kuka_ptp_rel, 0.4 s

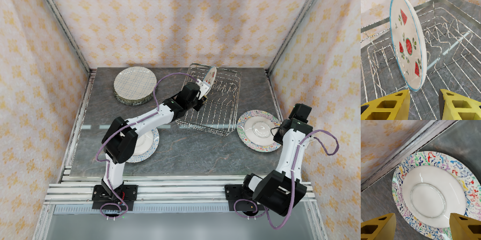R joints -32 66 57 -53 7 90, 227 -462 165, 33 -34 -88, -76 46 -46, 48. L joints -43 113 90 -7 -7 5, 419 -96 192, 69 -52 -51, -66 -74 -13, 26. Camera -153 21 971, 49 -2 -87, -1 -100 2

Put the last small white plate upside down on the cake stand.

R: PTP_REL {A1 0.05, A2 0.00, A3 0.00, A4 0.00, A5 0.00, A6 0.04}
R: GRIP(49.7)
L: PTP_REL {A1 0.42, A2 9.94, A3 9.83, A4 -0.22, A5 0.07, A6 -0.39}
L: GRIP(26.3)
